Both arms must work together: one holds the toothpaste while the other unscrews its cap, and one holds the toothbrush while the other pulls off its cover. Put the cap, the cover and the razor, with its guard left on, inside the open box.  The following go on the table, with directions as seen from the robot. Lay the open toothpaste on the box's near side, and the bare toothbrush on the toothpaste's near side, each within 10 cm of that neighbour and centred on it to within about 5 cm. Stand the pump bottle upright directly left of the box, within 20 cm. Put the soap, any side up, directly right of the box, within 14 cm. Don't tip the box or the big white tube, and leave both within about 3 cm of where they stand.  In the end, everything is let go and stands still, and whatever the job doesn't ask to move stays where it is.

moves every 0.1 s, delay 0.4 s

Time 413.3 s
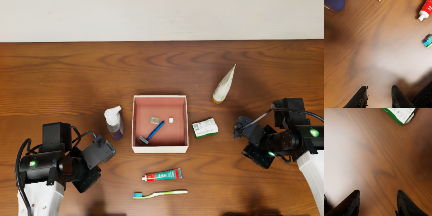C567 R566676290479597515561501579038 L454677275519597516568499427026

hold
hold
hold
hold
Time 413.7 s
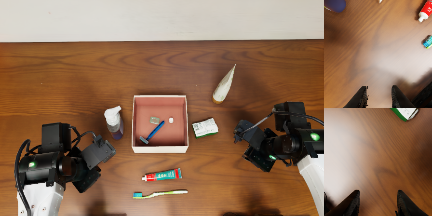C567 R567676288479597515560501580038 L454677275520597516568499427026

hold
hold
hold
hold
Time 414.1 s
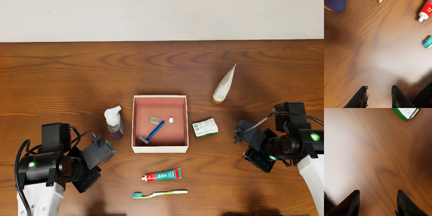C567 R567677288479597514560501580038 L454677275520597517568499427026

hold
hold
hold
hold
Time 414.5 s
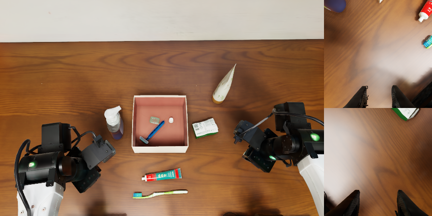C567 R567677288479597514560501580038 L454677275520597517568499427026

hold
hold
hold
hold
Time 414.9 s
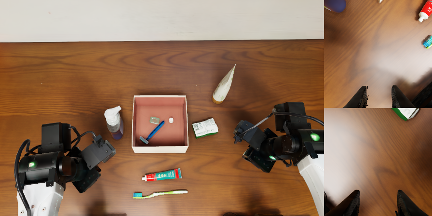C567 R567677288479597514560501580038 L454677275520597517568499427026

done
